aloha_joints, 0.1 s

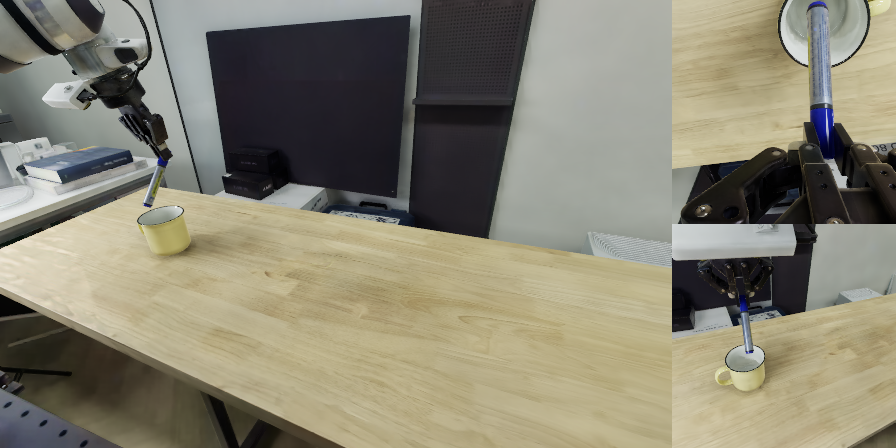R joints 31 23 -6 -119 -22 152 60, 587 250 217, 27 -10 -96, 28 96 -2, 17. Camera 81 -334 393, 81 33 -48, 34 -94 -6
[0.538, 0.401, -0.103, -2.074, -0.388, 2.646, 1.053, 0.19]

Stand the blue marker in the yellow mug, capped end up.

[0.575, 0.440, -0.141, -2.040, -0.424, 2.676, 1.142, 0.00]
